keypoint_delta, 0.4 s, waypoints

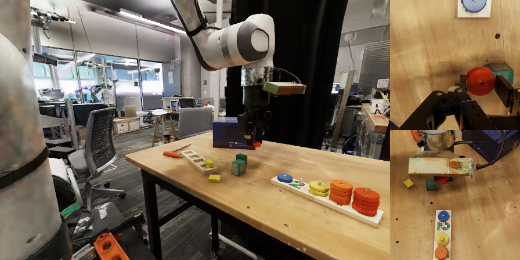R 183 153 533, 2 100 -1, -82 1 -58, 36. Camera 254, 0 21 98, 100 2 0

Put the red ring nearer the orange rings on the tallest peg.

R594499370466501483525500524
